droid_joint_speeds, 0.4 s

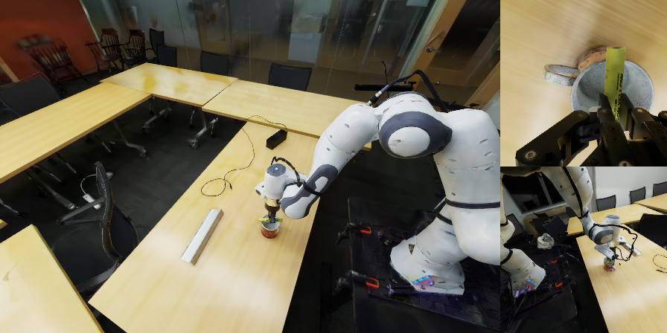R joints -18 40 7 -121 -14 160 -16, 551 -88 109, 0 0 -100, -24 97 0, 15. Camera 494 433 978, 21 -68 -70, -96 -28 -1

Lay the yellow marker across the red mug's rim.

[0.01, 0.01, -0.01, 0.01, -0.02, 0.01, 0.02, 0.40]
